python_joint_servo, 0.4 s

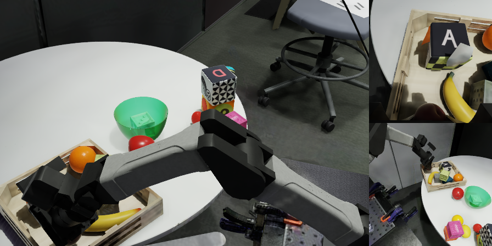R joints 13 146 116 -27 26 27, 579 70 59, 59 -32 -74, -41 -91 8, 44. Camera 165 562 822, 24 -75 -62, -95 -30 0
arm.servo_j([0.219, 2.541, 2.027, -0.465, 0.461, 0.467])
arm.gripper.move(0.044)

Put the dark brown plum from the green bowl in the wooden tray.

arm.servo_j([0.221, 2.550, 2.001, -0.445, 0.461, 0.461])
arm.gripper.move(0.027)
